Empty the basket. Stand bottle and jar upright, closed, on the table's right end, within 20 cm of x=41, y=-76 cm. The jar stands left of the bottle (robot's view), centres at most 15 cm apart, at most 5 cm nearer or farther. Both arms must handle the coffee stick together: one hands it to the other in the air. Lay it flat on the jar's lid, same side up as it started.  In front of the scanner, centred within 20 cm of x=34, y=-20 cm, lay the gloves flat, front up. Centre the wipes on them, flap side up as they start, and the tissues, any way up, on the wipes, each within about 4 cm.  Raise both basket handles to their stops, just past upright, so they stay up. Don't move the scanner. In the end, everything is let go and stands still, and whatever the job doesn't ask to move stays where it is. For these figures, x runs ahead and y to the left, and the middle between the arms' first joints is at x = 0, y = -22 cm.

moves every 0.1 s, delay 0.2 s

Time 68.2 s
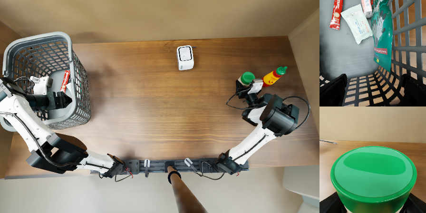C573 R613716359485521597599502515068 L385672312515594532598482508082

R517507499499508502490 L502520499493498497500
R517507499499507502490 L503521499493498497500
R517508499499507502490 L503521499493499497500
R514508498499506502490 L502519499493499498500
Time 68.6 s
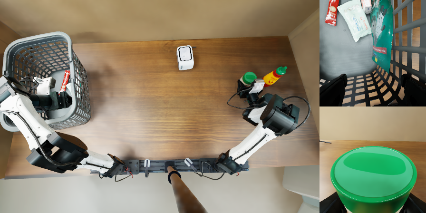C573 R616717359489521597599501511068 L386674312516594529597480511082

R511507497499506502490 L500516499494499499500
R508506497499505502490 L499515499495499499500
R508505497499505501490 L498514499495500499500
R508505497499504501490 L499513499495500499500
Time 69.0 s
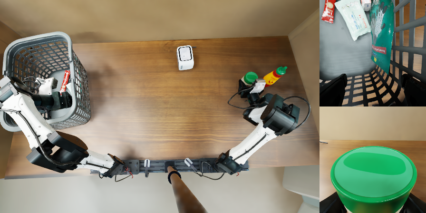C573 R618718360491521597600502509068 L387676312517595528597479512082

R507505497499504501490 L499513499495500499500
R506505497499503501490 L499511499496500499500
R504504498 L499507499
R502502498 L500503499
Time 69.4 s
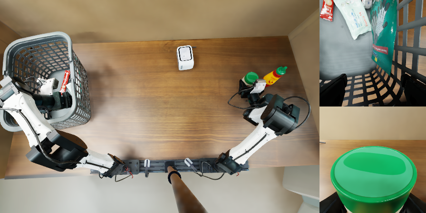C573 R619718360493522597600502507068 L387678312517595525597479513082

hold
hold
hold
hold
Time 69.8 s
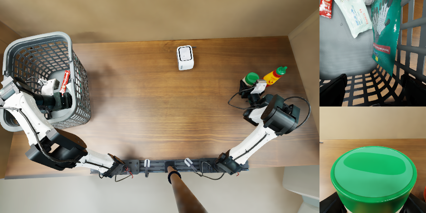C573 R620719359494522597600502506068 L387679312517596523597479513082

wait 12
R499501500500500501531 L504505500
R499501500500500501531 L508511499
R499501500500500501524 L508513499
R499502500 L505509499
